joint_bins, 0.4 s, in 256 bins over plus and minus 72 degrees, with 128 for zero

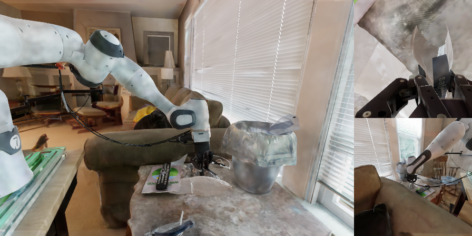R joints -122 -83 133 -82 63 138 57, 652 183 34, 9 -15 -98, 90 43 2, 30. Camera 326 -478 483, 26 93 -25, 96 -27 2

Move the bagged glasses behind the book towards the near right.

130 131 127 124 127 127 127 0
